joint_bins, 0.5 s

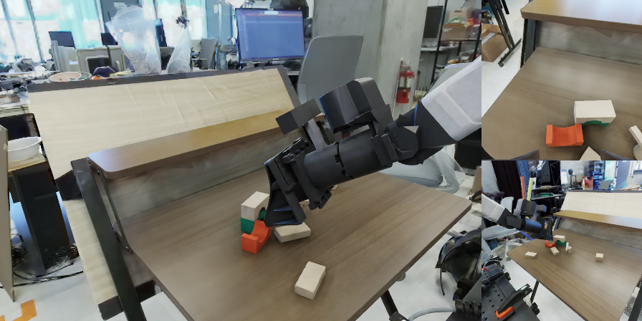R joints 5 133 86 16 -14 -9, 586 89 75, 80 31 -51, 37 -93 1, 74. Camera 240 419 353, 76 -55 -36, -59 -80 -3

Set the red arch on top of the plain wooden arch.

129 139 139 128 129 129 254
